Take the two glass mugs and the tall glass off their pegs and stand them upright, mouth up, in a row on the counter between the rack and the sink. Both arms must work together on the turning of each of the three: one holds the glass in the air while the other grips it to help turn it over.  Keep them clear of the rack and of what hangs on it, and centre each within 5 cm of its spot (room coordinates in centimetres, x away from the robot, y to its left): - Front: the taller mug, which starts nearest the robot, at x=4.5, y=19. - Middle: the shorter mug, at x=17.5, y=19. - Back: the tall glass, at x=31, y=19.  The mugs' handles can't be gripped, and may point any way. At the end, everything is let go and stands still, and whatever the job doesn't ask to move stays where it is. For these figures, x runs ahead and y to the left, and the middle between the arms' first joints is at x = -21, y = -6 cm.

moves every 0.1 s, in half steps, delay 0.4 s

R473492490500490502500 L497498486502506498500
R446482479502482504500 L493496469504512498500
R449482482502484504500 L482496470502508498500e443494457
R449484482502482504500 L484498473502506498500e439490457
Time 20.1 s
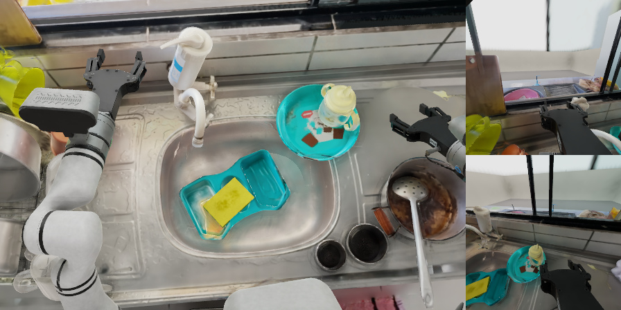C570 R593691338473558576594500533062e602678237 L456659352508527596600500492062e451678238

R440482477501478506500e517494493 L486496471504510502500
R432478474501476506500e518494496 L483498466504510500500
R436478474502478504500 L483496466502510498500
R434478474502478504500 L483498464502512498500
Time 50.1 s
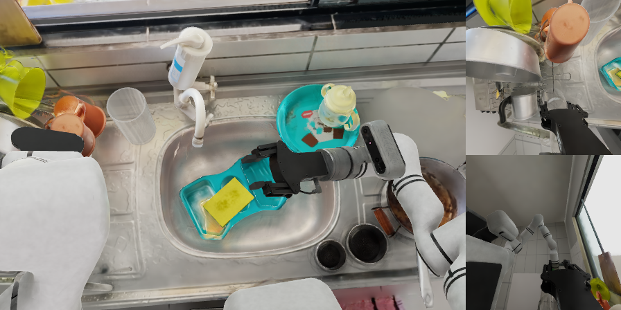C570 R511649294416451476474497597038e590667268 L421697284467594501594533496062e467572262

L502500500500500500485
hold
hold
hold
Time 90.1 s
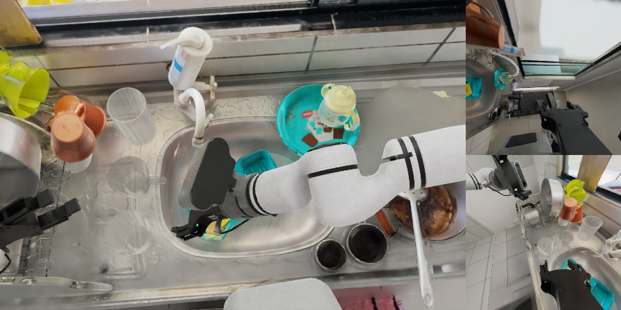C570 R483681285440580504526514595061e583599287 L449637281589484543486401493062e404633205

hold
hold
hold
hold
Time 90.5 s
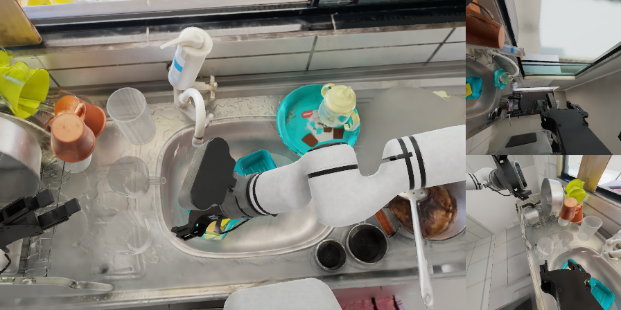C570 R483681285440580504526514595061e583599287 L449637281589484543486401493062e404633205

done
